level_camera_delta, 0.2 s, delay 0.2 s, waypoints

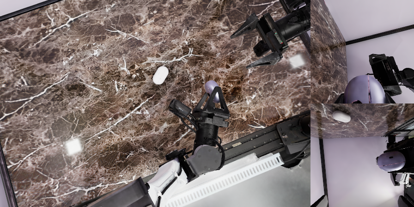R 235 571 250, -86 35 -38, 39 -3 -92, 89. L 159 604 141, 18 -5 98, 21 -97 -9, 48. Camera 766, 0 98 18, 100 0 0

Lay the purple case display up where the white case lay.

R543501544500513501501 L508506509502513522496
